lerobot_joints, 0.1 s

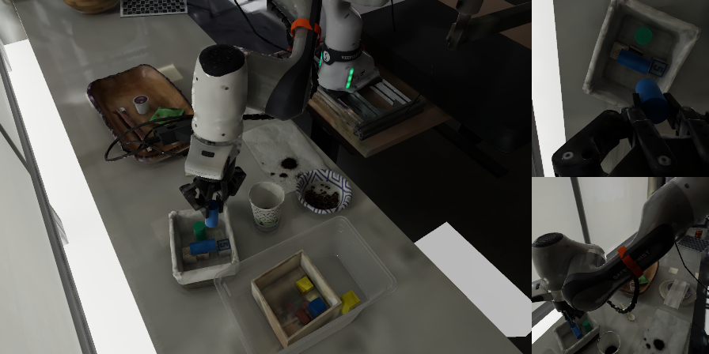R joints 27 38 7 -82 -12 128 -54, 650 396 199, 17 1 -99, -98 -5 -17, 29. Camera 805 874 871, -33 -56 -76, -86 51 0
{"j1.pos": 27.3, "j2.pos": 37.9, "j3.pos": 7.0, "j4.pos": -81.7, "j5.pos": -12.4, "j6.pos": 128.2, "j7.pos": -54.2, "grip.pos": 33}

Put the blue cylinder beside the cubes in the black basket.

{"j1.pos": 28.4, "j2.pos": 52.7, "j3.pos": 6.5, "j4.pos": -65.1, "j5.pos": -14.3, "j6.pos": 127.2, "j7.pos": -57.1, "grip.pos": 0}
